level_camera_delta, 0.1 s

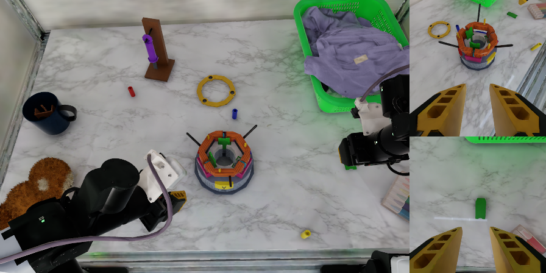R 315 626 263, -2 98 22, 100 0 9, 42. L -87 574 178, 57 68 47, 64 -1 -77, 36. Camera 696, -4 89 45, 100 5 0

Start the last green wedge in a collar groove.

R510535501494505499501 L500500500500500500501
